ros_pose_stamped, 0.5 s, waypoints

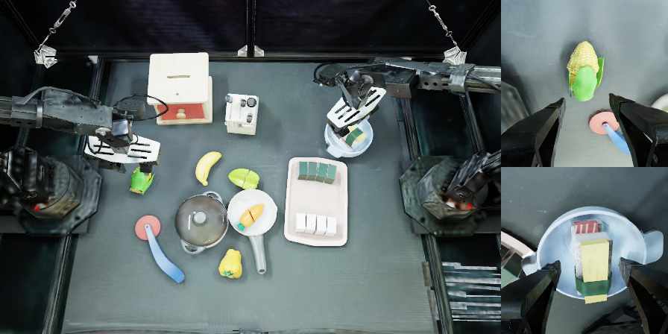R 162 -243 70, 0 0 -100, 62 -79 0, 59. L 39 270 86, 1 0 -100, -11 -99 0, 46. Camera -303 7 900, 40 -1 -92, 0 -100 1
right_pose: {position: {x: 0.1622, y: -0.2428, z: 0.0704}, orientation: {x: 0.945, y: 0.326, z: 0.001, w: 0.002}}
right_gripper: {position: 0.0593}
left_pose: {position: {x: 0.0386, y: 0.2696, z: 0.0861}, orientation: {x: 0.999, y: -0.053, z: 0.003, w: 0.000}}
left_gripper: {position: 0.0465}

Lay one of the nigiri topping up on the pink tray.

right_pose: {position: {x: 0.1618, y: -0.2491, z: 0.0639}, orientation: {x: 0.946, y: 0.325, z: -0.005, w: 0.004}}
right_gripper: {position: 0.0529}
left_pose: {position: {x: 0.0388, y: 0.2701, z: 0.0855}, orientation: {x: 0.998, y: -0.056, z: 0.001, w: 0.002}}
left_gripper: {position: 0.0464}
